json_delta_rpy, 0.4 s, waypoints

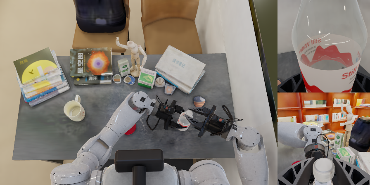R 291 -212 252, 50 83 -23, 86 -52 0, 31. L 286 -222 109, -32 -90 -31, -94 34 0, 55. Camera 13 -9 1305, 34 1 -94, -1 -100 -2

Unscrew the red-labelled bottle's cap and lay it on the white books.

{"right": {"position": {"x": 53.4, "y": -8.5, "z": -4.2}, "rotation": {"roll": -0.1, "pitch": -0.1, "yaw": -10.9}, "grip": 0.00}, "left": {"position": {"x": 0.0, "y": 0.0, "z": 0.4}, "rotation": {"roll": 0.0, "pitch": 0.0, "yaw": 0.1}, "grip": 0.15}}
